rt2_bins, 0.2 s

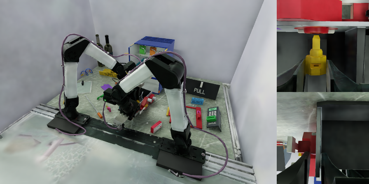R 157 -29 56, 50 -11 -86, 22 98 0, 10. L 234 0 50, -16 -71 -68, -98 22 0, 22. Camera -447 -266 627, 77 29 -58, 35 -94 0

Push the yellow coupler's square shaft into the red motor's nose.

0 128 128 128 128 128 128 255 128 124 128 128 128 128 255
